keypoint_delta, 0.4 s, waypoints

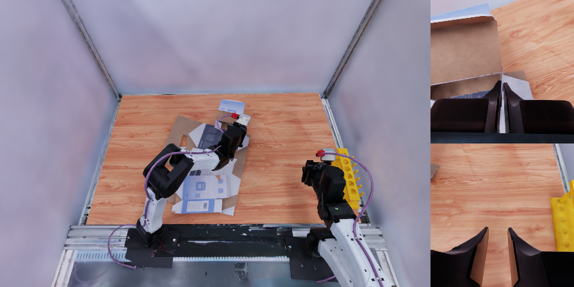R 350 823 399, 5 39 92, 100 -1 -5, 30. L 89 850 598, 35 28 89, 91 12 -39, 3. Camera 953, -2 85 53, 100 2 0

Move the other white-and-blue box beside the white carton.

R500500500495500500504500500 L663533452483502507490502502
